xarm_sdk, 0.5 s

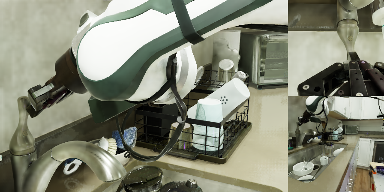R 814 -6 228, 79 3 -62, -3 100 0, 1. Camera 335 461 416, 46 -86 -25, -88 -47 0
arm.set_servo_cartesian([814.3, -6.4, 228.4, 179.8, 51.8, -178.4])
arm.set_gripper_position(5)

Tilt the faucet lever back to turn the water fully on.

arm.set_servo_cartesian([815.6, -6.3, 228.8, 179.8, 51.8, -178.4])
arm.set_gripper_position(2)
